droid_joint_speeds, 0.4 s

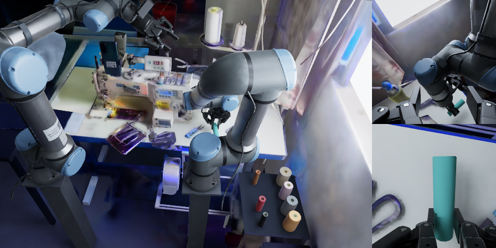R joints -77 -81 -150 -42 90 -174, 297 -396 196, -3 0 -100, -11 99 0, 23. L joints -112 -86 -97 -78 29 102, 313 -188 635, -26 -84 -48, -83 45 -34, 55. Camera -722 -267 1242, 70 1 -71, 4 -100 2

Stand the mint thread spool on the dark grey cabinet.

[0.00, 0.28, 0.24, -0.64, 0.06, 0.82, 1.00, 0.00, 0.00, 0.00, 0.00, 0.00, 0.00, 0.38]
